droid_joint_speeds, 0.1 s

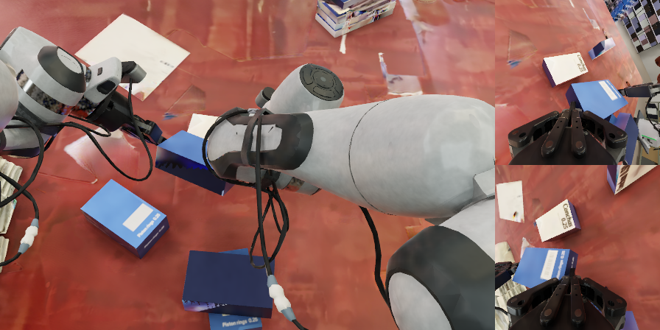R joints 17 13 9 -129 31 156 25, 541 -16 134, 17 34 -92, -41 -83 -38, 0. L joints -4 25 2 -110 -51 123 64, 614 145 131, 1 -65 -76, -53 -65 55, 0. Camera -13 -47 953, 58 2 -82, 3 -100 0

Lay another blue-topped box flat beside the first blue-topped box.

[0.65, 0.15, -0.46, 0.03, -1.24, 0.51, 1.36, 1.00, 0.21, 0.08, 0.00, 0.04, -0.27, -0.05, 0.79, 1.00]
